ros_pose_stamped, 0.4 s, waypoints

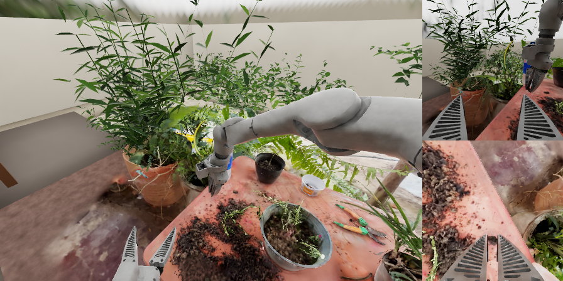R 589 19 50, 8 14 -99, 90 41 13, 19. L 357 209 137, 99 0 -14, 0 -100 0, 119. Base. Camera 49 24 685, 84 0 -54, 0 -100 0
right_pose: {position: {x: 0.5888, y: 0.0193, z: 0.0502}, orientation: {x: -0.538, y: -0.839, z: -0.079, w: 0.005}}
right_gripper: {position: 0.0185}
left_pose: {position: {x: 0.3572, y: 0.2086, z: 0.1368}, orientation: {x: 0.755, y: -0.001, z: 0.655, w: 0.001}}
left_gripper: {position: 0.1190}
base: {forward: 0.0000, left: 0.0000, turn_left: 0.000}

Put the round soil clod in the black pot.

right_pose: {position: {x: 0.5888, y: 0.0193, z: 0.0522}, orientation: {x: -0.538, y: -0.839, z: -0.079, w: 0.005}}
right_gripper: {position: 0.0170}
left_pose: {position: {x: 0.3576, y: 0.2086, z: 0.1361}, orientation: {x: 0.761, y: 0.000, z: 0.649, w: 0.001}}
